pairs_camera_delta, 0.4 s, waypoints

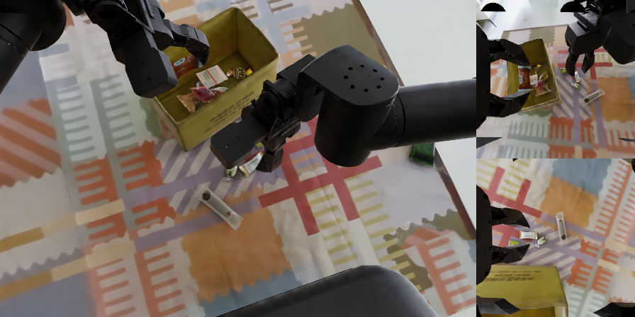R 32 -7 761, -14 37 92, -63 -75 21, 42. L -94 -158 673, 29 9 95, -89 38 23, 66. Camera 793, 0 -28 -96

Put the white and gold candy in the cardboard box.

R: position x=+2 y=+16 z=+47 rotation rx=-0.6 ry=+0.2 rz=+0.1 grip=-8 | L: position x=+0 y=+0 z=+0 rotation rx=+0.0 ry=+0.0 rz=-0.1 grip=-2
